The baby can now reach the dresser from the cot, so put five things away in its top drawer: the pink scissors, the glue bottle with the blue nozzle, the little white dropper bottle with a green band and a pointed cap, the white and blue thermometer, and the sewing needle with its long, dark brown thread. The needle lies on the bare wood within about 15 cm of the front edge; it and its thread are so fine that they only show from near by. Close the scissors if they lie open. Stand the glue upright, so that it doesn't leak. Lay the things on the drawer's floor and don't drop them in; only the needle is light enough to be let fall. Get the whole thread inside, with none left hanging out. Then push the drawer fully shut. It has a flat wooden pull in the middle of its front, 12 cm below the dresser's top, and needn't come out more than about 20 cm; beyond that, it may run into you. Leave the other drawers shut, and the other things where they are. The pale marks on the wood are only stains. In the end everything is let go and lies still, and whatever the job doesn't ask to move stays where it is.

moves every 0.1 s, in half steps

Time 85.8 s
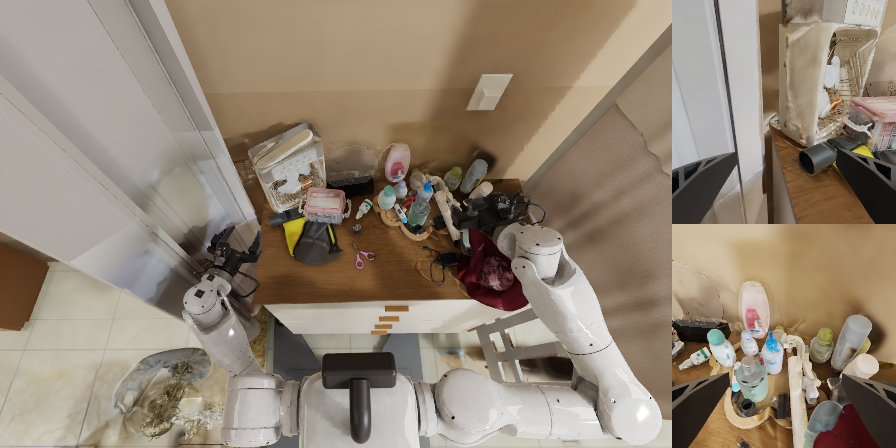C565 R585698357480558579597500525089e630684238 L426731355522528593597498477090e444756236

R492512475509488495460 L528496500504512512460
R483526452521478489460 L557494502507522523460
R489542437520478483467 L569494500506528527460
R487544435518476483486 L571496500506528527473
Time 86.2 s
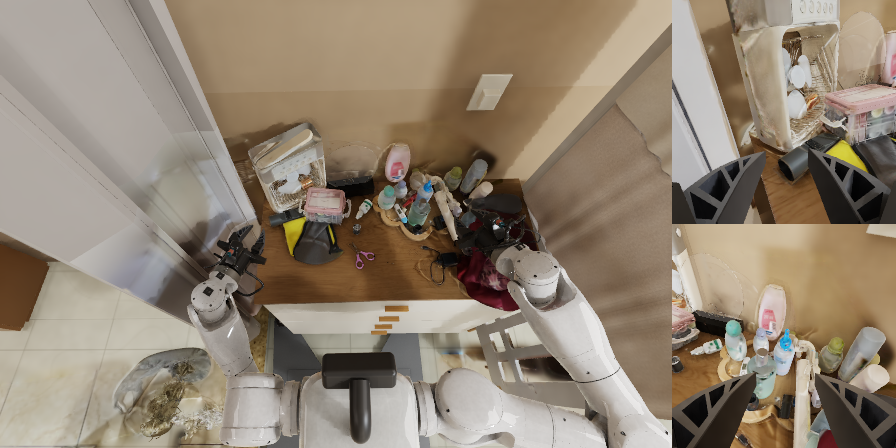C565 R581702348471547583591487539045e627677221 L437730355532528590592514463039e439755234

R485542436518476485495 L569494500508528529486
R487542435518476485500 L571494500508528527500
R487542435520476485500 L567494500508526527500
R485540438520478487500 L569492500508528527500
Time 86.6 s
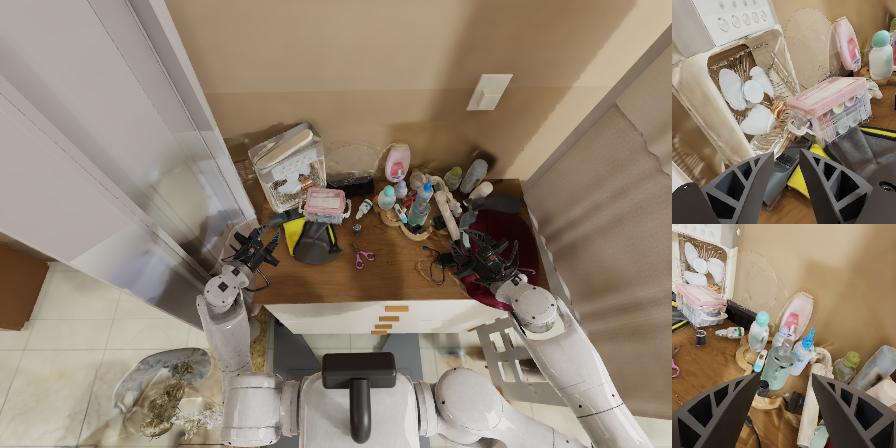C565 R577708336459536584580469552043e621671206 L451729355543530585578534448031e432753235

R483542438518478487500 L569492500508528527500
R485540438518476487500 L567492500508528529500
R485542438518476487500 L569494502508528529500
R486544441518478487500 L567494504508528527500
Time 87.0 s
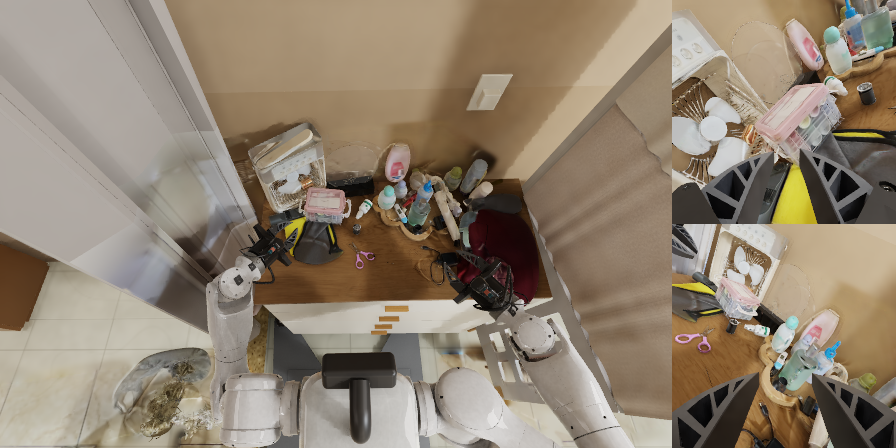C565 R573716323447527580565452559043e616668198 L465728356553536577558551436031e424750241

R482546444520480487500 L567494504508528527500
R484546446520480487500 L567494504508526529500
R484548448520480487500 L568496506508528529500
R487550453520482487500 L568496508510528527500
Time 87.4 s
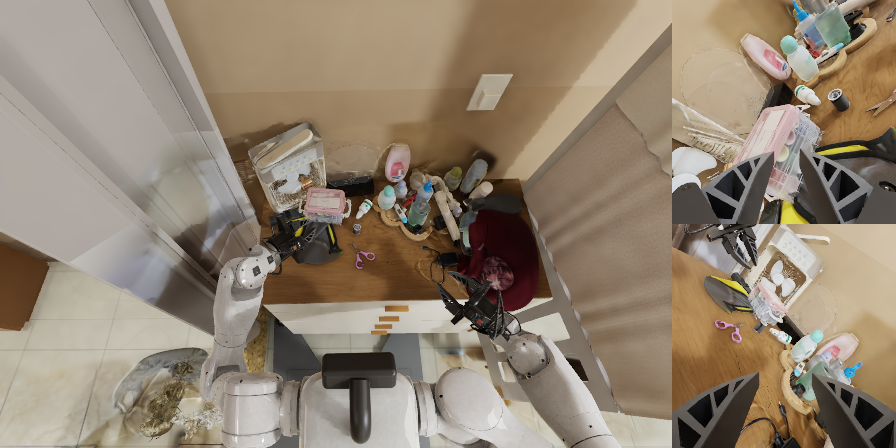C565 R569725312437521575548435559043e614670195 L480728357560543568533564430031e418745251

R486552458521484489500 L564498511510526527500
R484554460523484489500 L566498509508528527500
R483558464522486487500 L566498511508528527500
R483560468520488487500 L566498513510528527500
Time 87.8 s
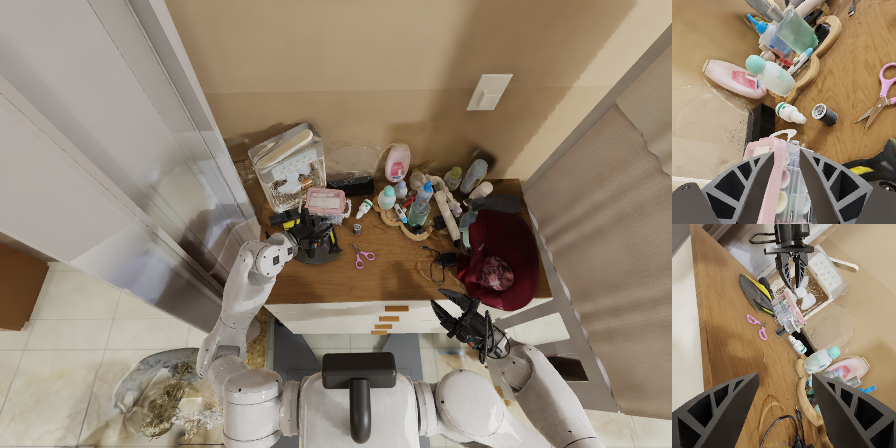C565 R565736303430515570533421551043e615678194 L493729358563552558505571430031e418739265

R484560472521488489500 L566500513510528527500
R486560474521490489500 L569498514510526527500
R485564478521492489500 L569500514510526527500
R485566482521494491500e513548518 L569500514510528527500e518450572
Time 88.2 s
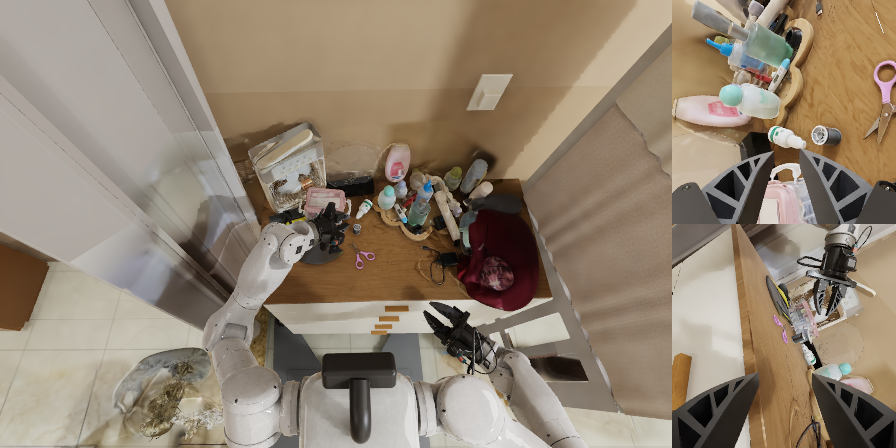C565 R562749298426511567522410539043e616689194 L507730361562561549477574436031e422733279

R486566488519496491500e516544528 L569502516508528527500e520444572
R484570488519494489500 L565502519510528527500
R486570490519496489500 L567502519510528527500
R486570490519498491500 L569504516508526527500
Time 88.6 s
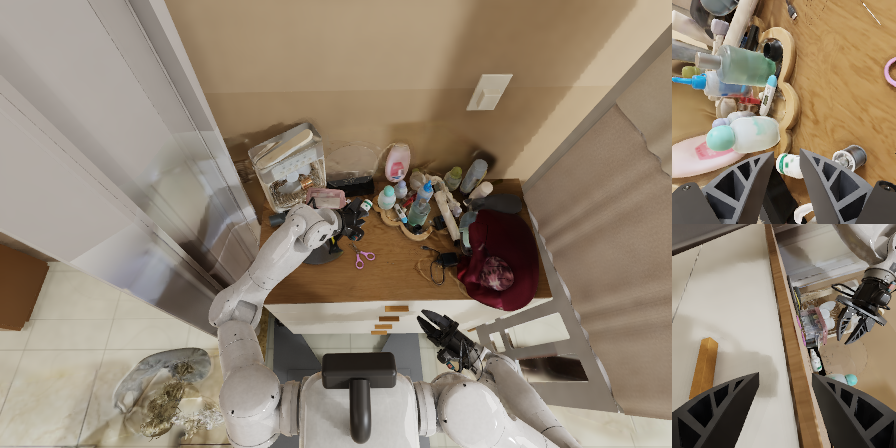C565 R560761296425507566514405527043e618698199 L519732364559569541454571446031e428724290

R486570490519498491500 L571504516510526527500e549438558
R487570492517496490500 L569504516510528527500e548434554
R487570492519498489500e491558523 L564506521510526527500
R487568492519498491500e484562518 L566508521508524525500
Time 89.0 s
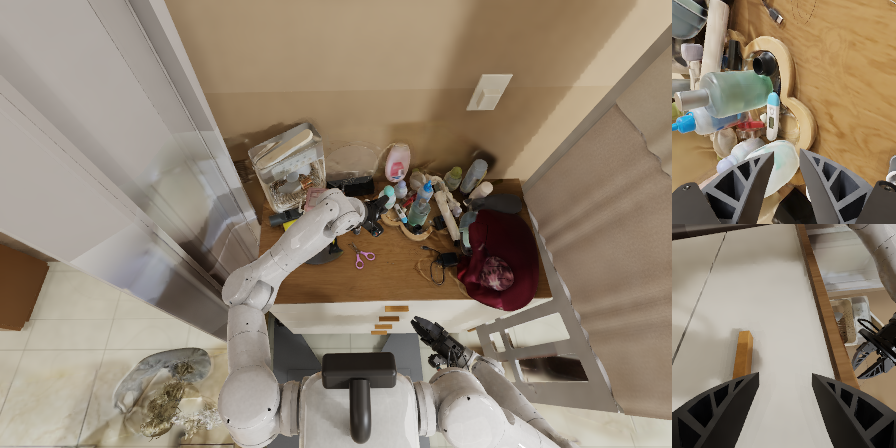C565 R556777294424503565505401510043e616712203 L534735368551579534430561464031e440712301

R486566490517496491500 L559516518505520520500
R491554495515500492500 L547516517504514514500e545458520
R493544497511500494500 L537516517503510510500e533464516
R495524497 L518506512503506508500
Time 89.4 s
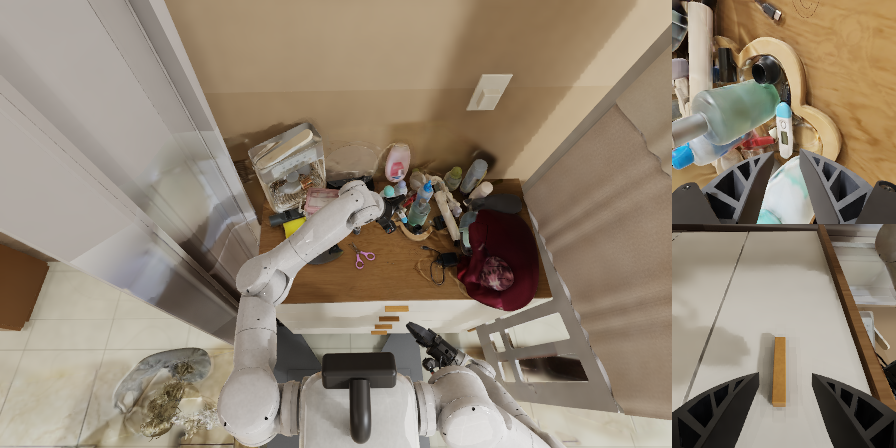C565 R555786293423500564500400500043e612722205 L543739371546583532421555472031e450705305

R498510500 L511510508
L510516511
L510516511
L509514507
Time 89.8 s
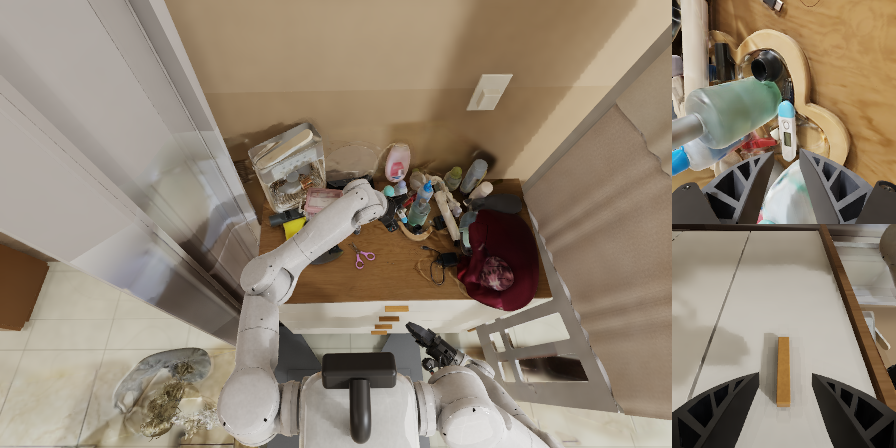C565 R554787293423500564500400500043e611723205 L544741373546583532421554473031e453704306

L509512505e502490502
L507512505e500490502
L503508508
L505508507
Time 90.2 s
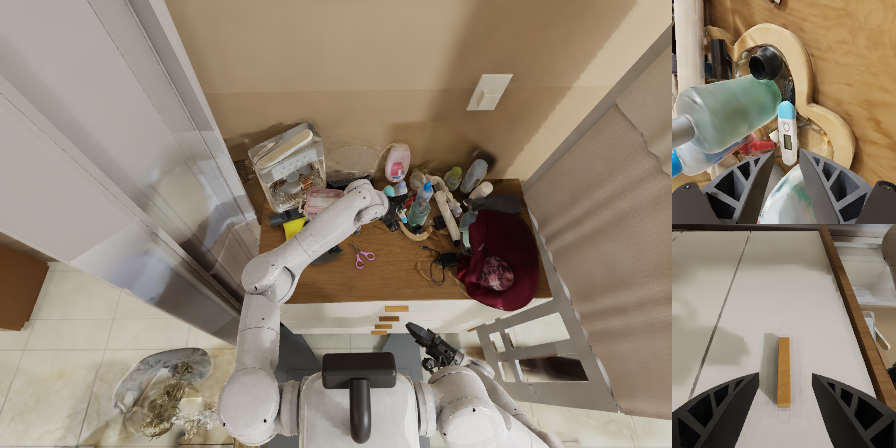C565 R554787293423500564500400500043e611723205 L546743375546583532421554473031e454703306

L507508505
L502504502
hold
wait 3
R487500524 L507514503493498507505
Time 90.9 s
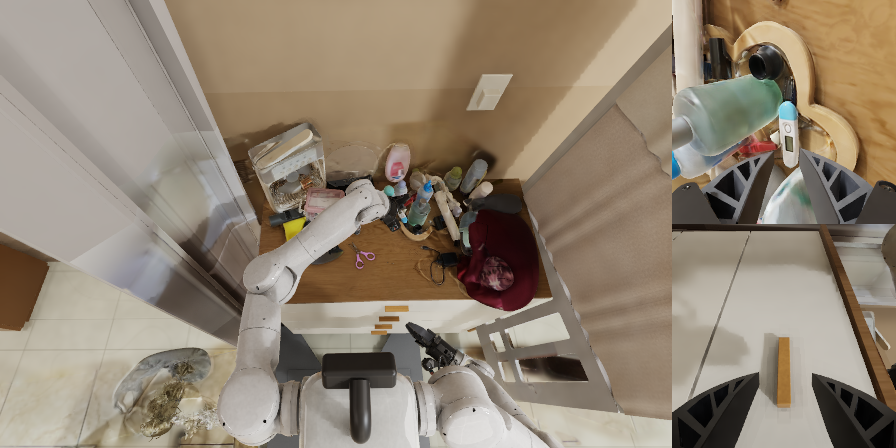C565 R554788293423500564500400500043e611723206 L546745375545584531420553472031e456703306

R475502550 L513528508484494514505
R464498560 L523536509486494514500
R457496555 L525538508491498509500
R467496535 L517532508
